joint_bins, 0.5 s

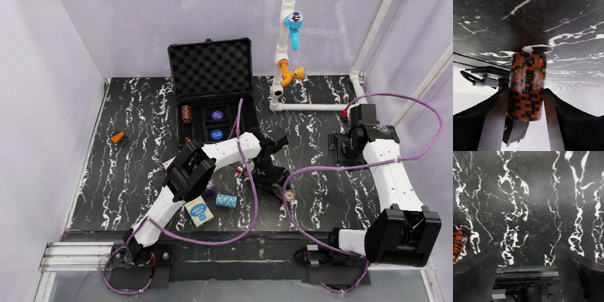R joints -5 73 62 -60 -1 0, 242 -325 140, 33 -3 -94, -9 -100 0, 61. L joints -54 137 111 -62 32 -107, 185 -155 48, -42 -35 -84, 77 -63 -12, 41. Camera -177 18 954, 51 2 -86, 0 -100 -2

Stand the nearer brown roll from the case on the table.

128 128 128 128 128 128 173 128 128 128 128 128 128 2
